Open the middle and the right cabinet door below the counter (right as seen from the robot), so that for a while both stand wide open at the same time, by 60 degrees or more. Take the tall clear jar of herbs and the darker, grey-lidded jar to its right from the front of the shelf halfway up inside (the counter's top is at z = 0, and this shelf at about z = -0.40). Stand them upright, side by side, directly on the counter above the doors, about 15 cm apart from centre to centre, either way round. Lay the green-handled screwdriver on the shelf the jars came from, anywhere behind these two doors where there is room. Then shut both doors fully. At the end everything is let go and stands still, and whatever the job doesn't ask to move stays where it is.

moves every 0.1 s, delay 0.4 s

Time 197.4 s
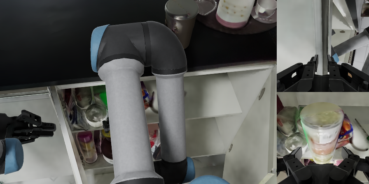C552 R485738401487561578599500516085 L441681355586547521544412517019

R498509510
R498509510
R498509510
R498510510
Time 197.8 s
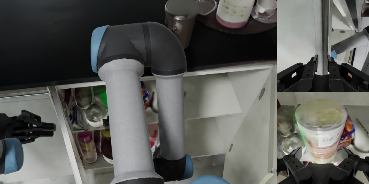C552 R485741405487561578599500516085 L441681355586547521544412517019

R498510510
R499509509
R499507507
R499505504499500500460
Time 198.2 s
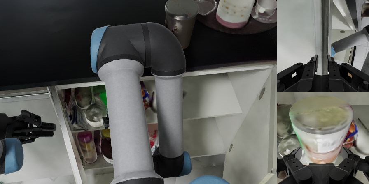C552 R484744408487561578599500516085 L441681355586547521544412517019

R500503502499500500460
R500502501500500500460
R500499501500500500460
R500499501500500500460
